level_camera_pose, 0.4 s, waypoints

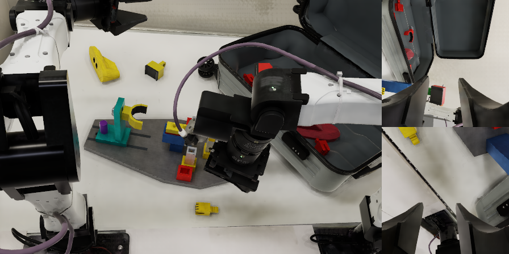R 185 569 362, -1 98 19, 35 -18 92, 44. L -51 374 617, 73 17 67, 14 -98 9, 38. Camera 710, 10 76 64, 99 -13 0
R546642340499598519535482592044 L487593404573517567514402509038

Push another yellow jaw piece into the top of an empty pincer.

R536654338478598499498500600044 L487593404573518566515402510038
